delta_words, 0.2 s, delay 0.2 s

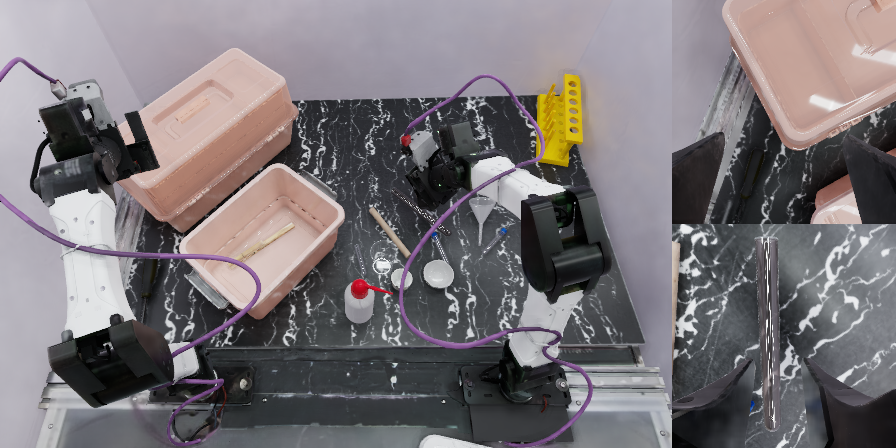R 180 880 581, -38 83 41, 73 -1 69, 36. L -412 645 515, -27 59 76, 94 0 34, 91. Camera 941, -3 86 50, 100 3 0

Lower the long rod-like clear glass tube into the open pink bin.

R left 7 down 29 away 1 tipnear 2 tipright 1 open 1 L right 0
